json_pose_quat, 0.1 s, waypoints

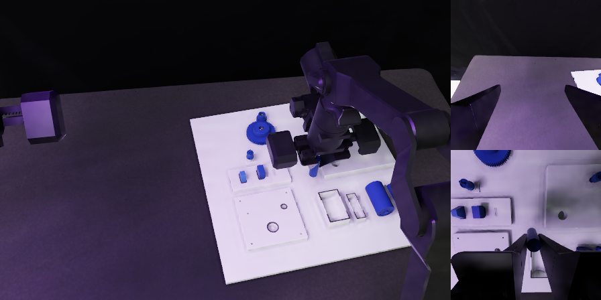R 380 -215 71, 15 2 -99, 10 -100 0, 13. L 348 254 286, 78 2 -62, 3 -100 0, 86. Camera -106 -10 735, 63 -5 -78, -10 -100 -1
{"right": {"position": [0.380, -0.215, 0.071], "rotation": [0.004, -0.996, -0.048, -0.074], "gripper": 0.013}, "left": {"position": [0.348, 0.254, 0.286], "rotation": [0.006, -0.901, -0.012, -0.434], "gripper": 0.086}}

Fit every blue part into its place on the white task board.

{"right": {"position": [0.342, -0.169, 0.065], "rotation": [0.014, -0.990, -0.117, -0.074], "gripper": 0.000}, "left": {"position": [0.348, 0.254, 0.287], "rotation": [0.006, -0.901, -0.013, -0.435]}}
